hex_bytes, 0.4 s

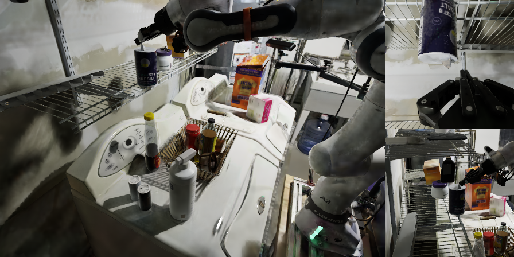R -181 141 774, -78 52 36, -42 0 -91, 0. Camera 627, 3 54 84, 100 -5 0

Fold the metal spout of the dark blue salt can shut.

83278A84D800800800FFF
